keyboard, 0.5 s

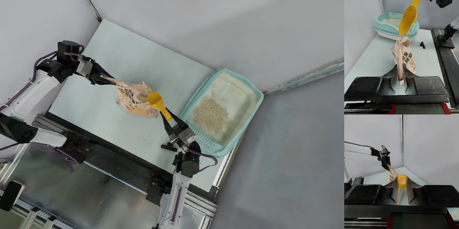R -22 537 68, -54 -30 79, 82 0 57, 21. L -267 658 231, 95 18 -26, -26 -2 -96, 15. Camera 907, 1 99 11, 100 -1 0

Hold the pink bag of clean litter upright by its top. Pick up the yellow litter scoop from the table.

R> d1 f1 x21 L> f1 w1 x15
